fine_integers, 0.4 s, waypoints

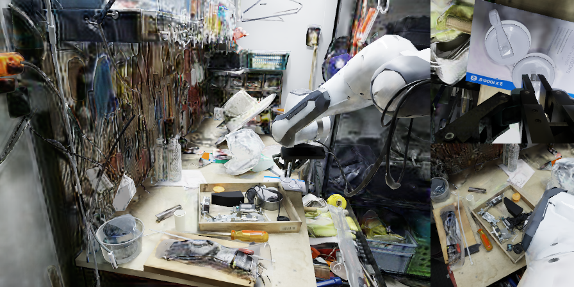R 612 -437 44, 14 -22 -97, 79 61 -3, 11. Camera 217 524 527, 58 -74 -34, -79 -62 1
61239,-43714,4402,12863,26125,-2078,1131

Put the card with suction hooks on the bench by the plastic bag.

61161,-43905,4411,12844,26129,-2098,4185
